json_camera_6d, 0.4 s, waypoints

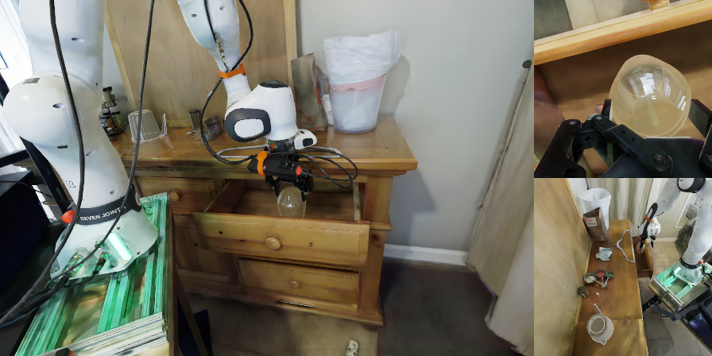R 75 59 799, 17 82 55, -87 -14 48, 83. Camera 347, -11 -88 -46
{"arm": {"position": [0.075, 0.059, 0.799], "rotation": [-0.467, 0.556, -0.688, -0.868, -0.141, 0.475], "gripper": 0.083}}

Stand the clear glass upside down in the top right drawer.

{"arm": {"position": [0.094, 0.106, 0.827], "rotation": [-0.469, 0.562, -0.682, -0.866, -0.140, 0.480], "gripper": 0.042}}
